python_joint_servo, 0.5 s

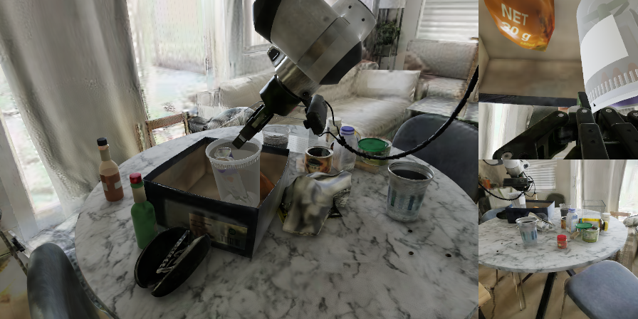R joints 1 11 7 -126 71 163 -91, 646 95 204, 52 37 -77, -56 83 3, 7. Camera 116 499 485, 72 -54 -44, -61 -79 -3
arm.servo_j([0.024, 0.199, 0.126, -2.203, 1.242, 2.845, -1.596])
arm.gripper.move(0.007)

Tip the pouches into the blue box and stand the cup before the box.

arm.servo_j([0.152, 0.157, -0.011, -2.085, 0.456, 2.707, -0.915])
arm.gripper.move(0.000)
